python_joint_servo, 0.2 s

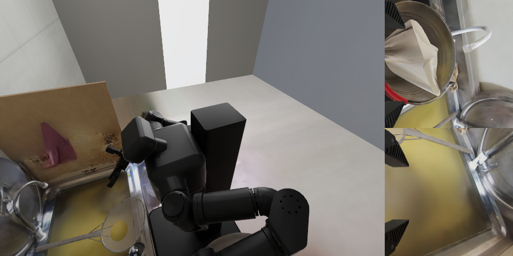R joints 49 -15 -34 -153 -72 56 -14, 297 -257 350, 69 28 -67, -3 -91 -41, 85. L joints 106 21 90 -161 81 14 -12, 265 345 532, 78 -20 -60, -26 -97 -2, 108. Camera 69 500 1267, -29 -73 -62, -93 37 0
right.servo_j([0.847, -0.256, -0.594, -2.664, -1.261, 0.984, -0.242])
right.gripper.move(0.085)
left.servo_j([1.852, 0.365, 1.574, -2.813, 1.408, 0.246, -0.202])
left.gripper.move(0.108)

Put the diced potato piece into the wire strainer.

right.servo_j([1.155, -0.237, -0.569, -2.701, -0.889, 0.694, -0.052])
